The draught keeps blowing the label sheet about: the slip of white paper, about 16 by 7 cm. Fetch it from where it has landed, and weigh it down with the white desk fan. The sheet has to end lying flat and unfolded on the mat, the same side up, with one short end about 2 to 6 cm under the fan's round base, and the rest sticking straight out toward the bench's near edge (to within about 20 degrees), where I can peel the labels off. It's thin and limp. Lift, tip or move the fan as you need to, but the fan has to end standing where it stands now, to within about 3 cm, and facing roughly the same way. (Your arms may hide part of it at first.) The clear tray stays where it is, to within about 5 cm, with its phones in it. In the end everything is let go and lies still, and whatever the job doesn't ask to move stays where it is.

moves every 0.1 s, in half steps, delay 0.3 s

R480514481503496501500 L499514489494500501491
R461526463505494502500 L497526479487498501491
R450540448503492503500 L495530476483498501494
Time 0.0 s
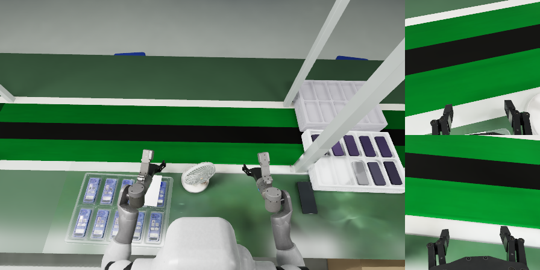C560 R560757360491560580599497513072e584745234 L445755364511556582599502485073e417747240

R469528466 L498518486491498500500e490496502
R471528465501494502500 L497516488492498502490e486494502
R462526460505494502500e517478457 L494528478486498502490
R452540447502492504500e517474450 L497532475485498500494
R469528466501494502500 L497518488491498500500e476490505
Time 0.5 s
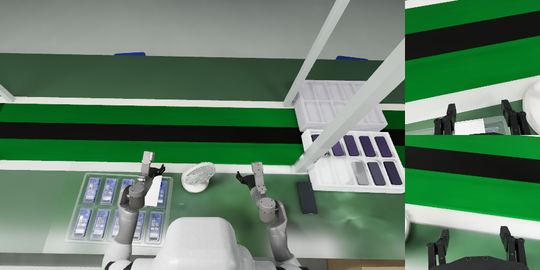C560 R552762353487556582598498517072e585742224 L444761360510564576599501486063e417747240

R468526469503494501500 L495522485490500502490e468486506
R456528463504492500500 L493526481486498504490
R447540452502490499500 L495532476484498503494
R445536457505490497500 L496532478484500503490e469484510
R440534461506490495500 L494532477484498503490e469484510
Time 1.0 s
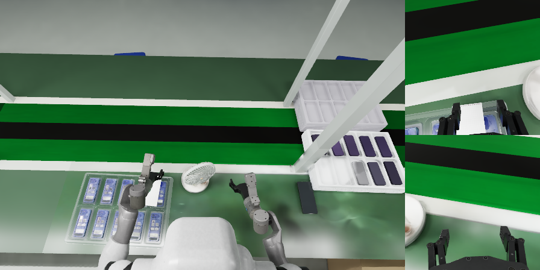C560 R542767344481551584597498523072e587738215 L444767355509573568599500488049e413746241

R439534462506490493500 L490530478486498504493
R436530466507488492491 L494530478486498502489
R433528469508486490491 L497534475483498501490e481488511
R435524475508488490494 L494530478486498502494e477486513
R456514485504492494500 L492518488491500504500
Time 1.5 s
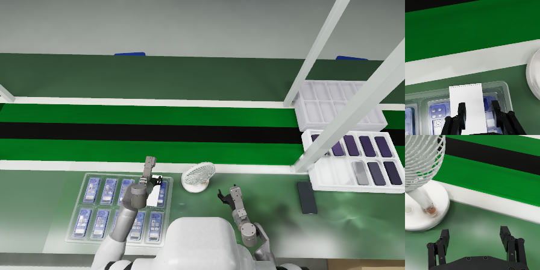C560 R528775335476546585595491531071e587736211 L443775348506582557599500489035e408743243

R464512488503494497494 L496514491493500503491
R467510491506494495494 L497516488492498502491e475482512
R468512488505494496500 L499516489493498499494e463474515
R474508492505496496500 L492512493495500503500
R478506495 L497510493495500503500
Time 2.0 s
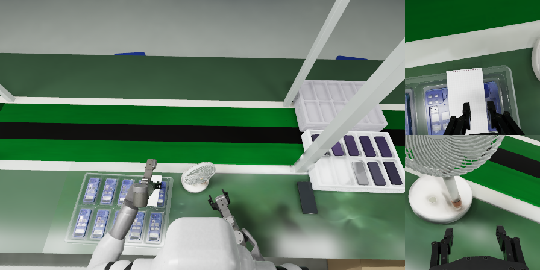C560 R516779330473543586591482538060e586737212 L443781343505587548600500490022e405741244

R482506495501498497500 L497508495e472476515
R485504496503496497500 L500506496496500502500e462468518
R485504496 L494506496
R487504495502498499500 L497506497496500502500
R485504496503498497500 L497508495e474474514
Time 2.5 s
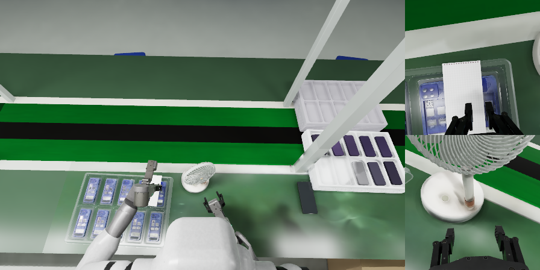C560 R510781328471541586589478540058e584739213 L442784341504590544600499491019e399736247

R490502498 L497504499e473474513
R496500500 L494502501
hold
hold
hold
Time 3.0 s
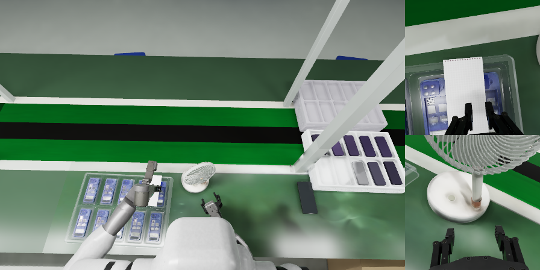C560 R508782327470541586587475542058e583740214 L442785340503591542600500491019e394732250

R489496529510502507500 L500508500
R479494556521504512500 L502516499
R483496550519502509500 L503516497e483480510
R485502544513500505495 L506518493e479476512
R483502550511502506495 L499514498
R482502548510502507500 L501514497
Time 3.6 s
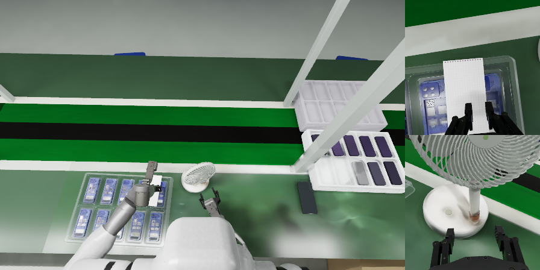C560 R505781334470531590589476538058e580742217 L442787341504590543600500491019e393731250

R490500527506500504500 L499508498
R492502521503500501490 L501508497
R491504524503500501490 L503510497497498499500e491488509
R491502524503500501493 L503512497e491488509
R493502519 L498506501
